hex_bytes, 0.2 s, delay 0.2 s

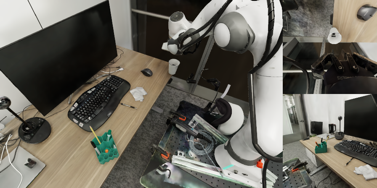R 253 616 953, 21 88 43, -89 -1 45, 38. Camera 837, 0 76 65, 100 0 0

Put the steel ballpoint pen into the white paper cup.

8078028077F87FC80C93E
